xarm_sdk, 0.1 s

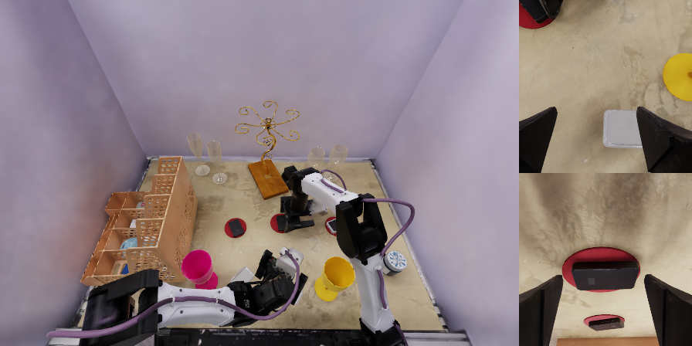R 402 -107 25, -3 0 -100, -100 -9 3, 86. L 186 -74 72, 71 -49 -51, -57 -82 -1, 85. Camera -54 9 814, 67 -1 -74, -1 -100 0
right.set_servo_cartesian([402.4, -106.6, 25.1, 178.5, -0.1, -84.8])
right.set_gripper_position(838)
left.set_servo_cartesian([186.3, -74.1, 72.4, -178.6, -59.4, -36.1])
left.set_gripper_position(832)

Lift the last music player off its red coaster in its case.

right.set_servo_cartesian([405.1, -115.2, 46.5, 179.1, -0.2, -83.5])
right.set_gripper_position(645)
left.set_servo_cartesian([207.8, -91.0, 86.5, -178.0, -59.1, -43.0])
left.set_gripper_position(766)
